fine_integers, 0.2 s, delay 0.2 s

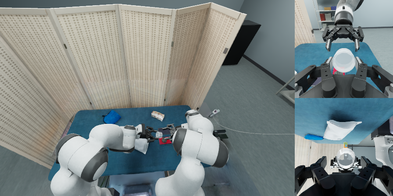R 406 -233 208, -4 93 -36, -100 -5 -2, 80. L 396 -166 212, 8 -94 -34, -100 -7 -3, 50. Camera -83 -70 1144, 70 -2 -71, -2 -100 1
40558,-23330,20815,-15227,14340,10206,7964,39570,-16614,21152,15161,-14340,10936,5041

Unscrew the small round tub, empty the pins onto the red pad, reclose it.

40413,-29904,22273,-16010,14848,9973,7981,38250,-16006,20298,16332,-15445,9831,1055
